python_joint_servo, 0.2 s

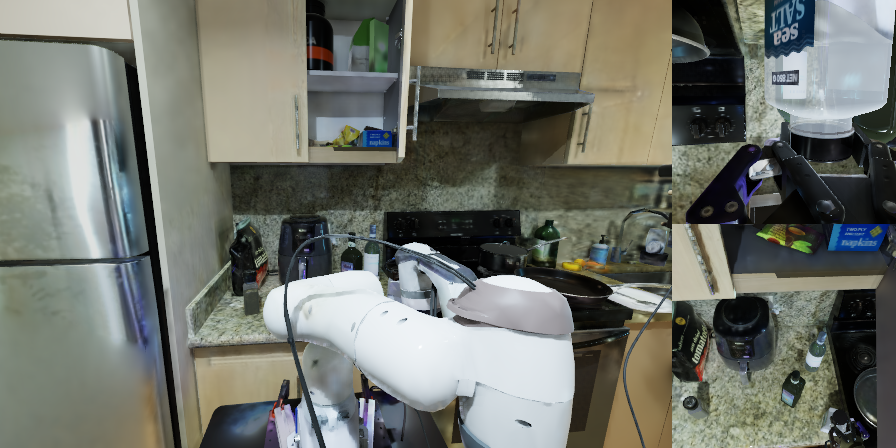R joints 22 -82 -98 -162 -11 174 -86, 394 -296 188, 96 16 -21, -16 99 1, 55. Camera -510 38 540, 98 -11 -18, -11 -99 0
arm.servo_j([0.379, -1.428, -1.718, -2.824, -0.190, 3.043, -1.503])
arm.gripper.move(0.055)

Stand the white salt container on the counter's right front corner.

arm.servo_j([0.396, -1.436, -1.744, -2.819, -0.166, 3.051, -1.559])
arm.gripper.move(0.015)
